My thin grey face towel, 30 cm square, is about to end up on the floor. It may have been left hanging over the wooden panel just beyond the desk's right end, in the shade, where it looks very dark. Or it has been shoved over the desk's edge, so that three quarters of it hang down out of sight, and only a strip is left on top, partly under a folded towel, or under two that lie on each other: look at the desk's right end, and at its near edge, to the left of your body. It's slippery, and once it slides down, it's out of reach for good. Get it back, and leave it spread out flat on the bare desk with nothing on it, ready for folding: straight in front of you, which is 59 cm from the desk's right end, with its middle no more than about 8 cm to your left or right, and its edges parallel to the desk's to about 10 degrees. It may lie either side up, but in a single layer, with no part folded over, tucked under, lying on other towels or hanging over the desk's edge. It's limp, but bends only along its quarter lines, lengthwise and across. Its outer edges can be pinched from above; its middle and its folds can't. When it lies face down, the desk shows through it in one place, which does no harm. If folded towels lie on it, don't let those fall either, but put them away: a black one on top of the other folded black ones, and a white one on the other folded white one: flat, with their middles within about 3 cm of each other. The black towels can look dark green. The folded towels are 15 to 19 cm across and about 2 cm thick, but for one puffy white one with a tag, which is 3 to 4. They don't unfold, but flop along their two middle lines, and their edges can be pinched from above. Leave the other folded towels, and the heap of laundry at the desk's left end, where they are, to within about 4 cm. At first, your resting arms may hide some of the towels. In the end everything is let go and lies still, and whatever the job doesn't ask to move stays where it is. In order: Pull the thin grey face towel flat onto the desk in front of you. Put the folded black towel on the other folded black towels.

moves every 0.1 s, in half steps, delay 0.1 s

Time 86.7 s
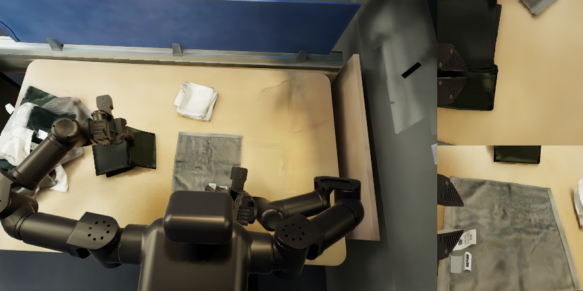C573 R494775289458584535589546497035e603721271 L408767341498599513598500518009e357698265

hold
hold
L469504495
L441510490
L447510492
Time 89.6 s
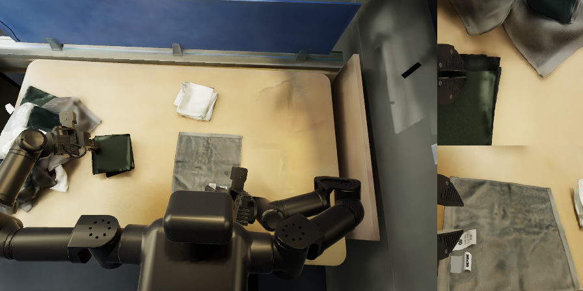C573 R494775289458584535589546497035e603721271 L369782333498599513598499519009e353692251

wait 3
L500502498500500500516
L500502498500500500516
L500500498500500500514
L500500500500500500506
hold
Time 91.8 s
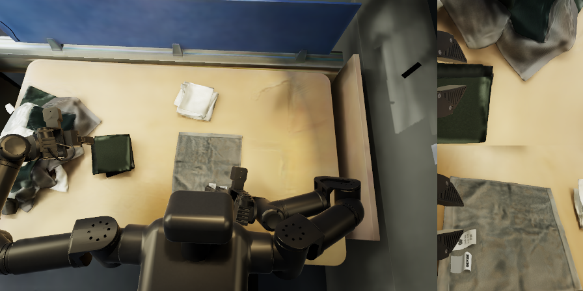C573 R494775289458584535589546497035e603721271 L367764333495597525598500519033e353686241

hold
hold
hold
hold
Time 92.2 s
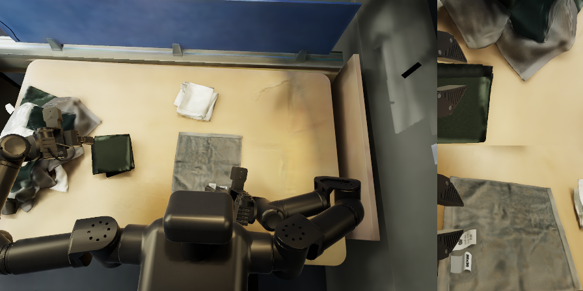C573 R494775289458584535589546497035e603721271 L367764334495597525598500519033e353686241

hold
hold
hold
hold
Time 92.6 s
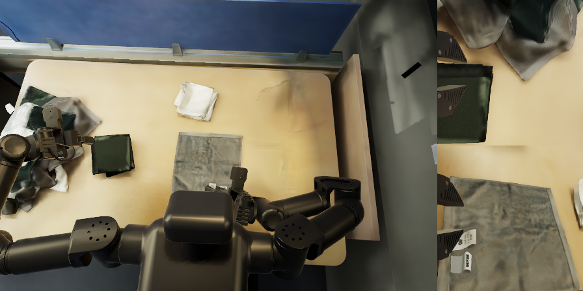C573 R494775289458584535589546497035e603721271 L367764334495597525598500519033e353686241

done
